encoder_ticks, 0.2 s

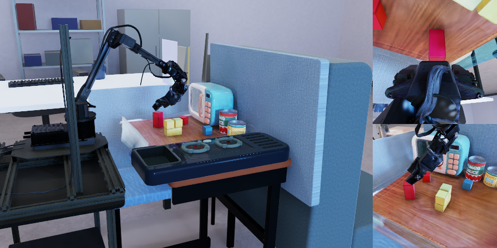R joints 10 29 3 36 80 49, 309 145 85, -39 51 -77, -80 -60 1, 52. Camera -51 -1144 421, 32 90 -29, 94 -34 0
2160,2383,2086,2463,2957,2604,52

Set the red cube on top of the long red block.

2194,2396,2020,2388,2917,2672,52
